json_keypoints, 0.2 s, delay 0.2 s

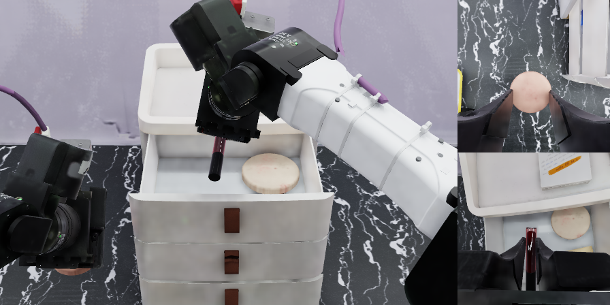R 419 7 280, 81 4 -59, -8 -98 -18, 15. L 315 209 147, 73 2 -69, 0 -100 -2, 53. Camera -241 5 737, 80 -1 -60, 0 -100 1
{"right": {"points": [321.8, 2.1, 351.2, 420.0, 24.4, 283.6, 417.2, -9.7, 277.2]}, "left": {"points": [227.5, 206.5, 229.6, 314.9, 172.4, 146.4, 314.5, 245.1, 148.1]}}

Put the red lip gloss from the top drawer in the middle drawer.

{"right": {"points": [312.0, -124.5, 366.0, 410.0, -102.1, 299.0, 408.9, -129.7, 293.9]}, "left": {"points": [195.5, 168.8, 359.5, 289.8, 146.3, 281.1, 282.2, 213.3, 281.7]}}
